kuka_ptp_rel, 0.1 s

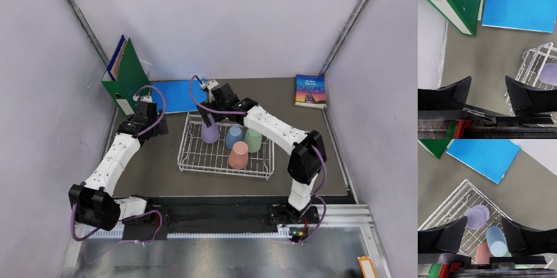R joints 42 105 95 -32 5 4, 381 21 196, 60 43 -68, 59 -81 0, 86. L joints -14 71 62 -41 -21 -19, 316 282 182, 65 21 -73, 25 -97 -6, 86. Camera -163 8 944, 49 4 -87, 0 -100 -4

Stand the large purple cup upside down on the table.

R: PTP_REL {A1 0.31, A2 0.61, A3 0.81, A4 -0.15, A5 0.30, A6 0.31}
